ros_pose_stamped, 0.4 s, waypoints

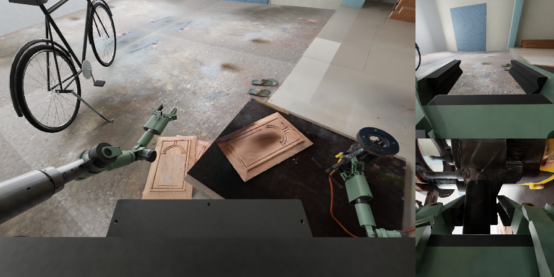R 550 -667 131, 97 -23 0, 0 0 -100, 43. L 890 229 166, 94 -34 0, -34 -94 0, 75. Base. Camera 106 1 869, 62 0 -79, 0 -100 0
right_pose: {position: {x: 0.5497, y: -0.6666, z: 0.1315}, orientation: {x: -0.439, y: 0.555, z: -0.554, w: 0.438}}
right_gripper: {position: 0.0430}
left_pose: {position: {x: 0.8902, y: 0.2293, z: 0.1657}, orientation: {x: 0.698, y: -0.120, z: 0.695, w: 0.122}}
left_gripper: {position: 0.0754}
base: {forward: 0.0000, left: 0.0000, turn_left: 0.000}

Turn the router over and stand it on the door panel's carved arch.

right_pose: {position: {x: 0.5457, y: -0.6666, z: 0.1335}, orientation: {x: -0.440, y: 0.555, z: -0.553, w: 0.439}}
right_gripper: {position: 0.0000}
left_pose: {position: {x: 0.8902, y: 0.2292, z: 0.1649}, orientation: {x: 0.699, y: -0.119, z: 0.695, w: 0.121}}
base: {forward: 0.0000, left: 0.0000, turn_left: -0.001}
